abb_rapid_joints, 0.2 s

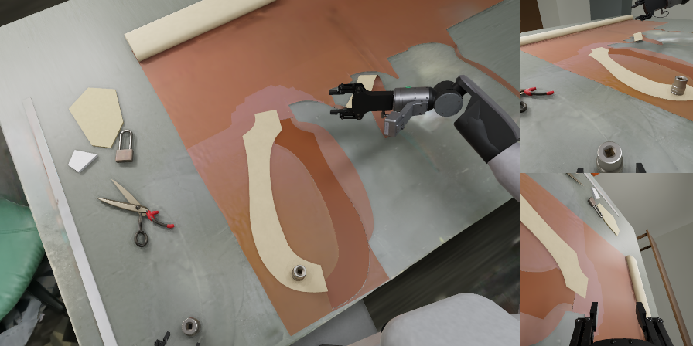R joints 64 51 -63 -65 18 -36 39, 608 -162 173, 48 84 -27, 55 -4 83, 46. L joints 74 29 -55 -114 -43 -9 -65, 207 377 53, 71 -58 -41, -63 -77 -1, 65. Camera 154 210 959, 39 -14 -91, -34 -94 0
T_ROB_R: MoveAbsJ [63.6,51.0,-62.7,-65.0,18.1,-36.5,39.4], vmax, fine, tool0;
T_ROB_R: g_MoveTo 45.8;
T_ROB_L: MoveAbsJ [74.1,28.7,-55.2,-113.8,-43.0,-8.5,-64.7], vmax, fine, tool0;
T_ROB_L: g_MoveTo 64.9;

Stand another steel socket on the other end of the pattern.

T_ROB_R: g_MoveTo 46.3;
T_ROB_L: MoveAbsJ [70.7,30.8,-49.3,-114.7,-39.9,-7.8,-59.7], vmax, fine, tool0;
T_ROB_L: g_MoveTo 65.6;
